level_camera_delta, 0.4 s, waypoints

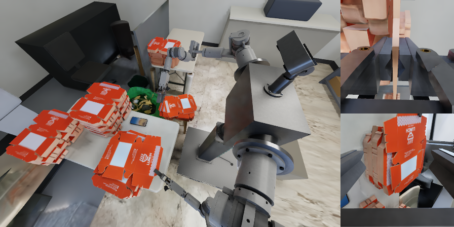R -78 655 501, -22 62 -75, -17 -78 -60, 72. L -95 848 75, -81 5 58, -4 -100 4, 6. Camera 1051, 0 85 53, 100 0 0

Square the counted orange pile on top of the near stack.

R500500500500500500502 L515515532503471503494
